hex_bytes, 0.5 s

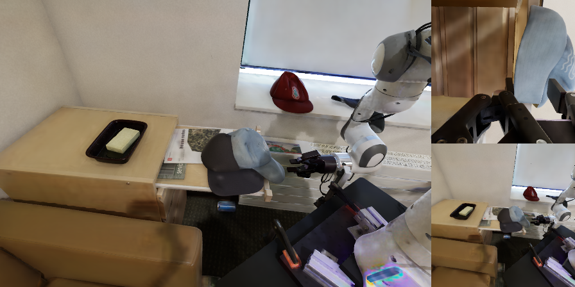R 332 580 567, -100 5 -7, -5 -100 0, 45. Camera 525, 4 65 76, 100 -6 0

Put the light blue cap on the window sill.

7FD8239C0800800800834
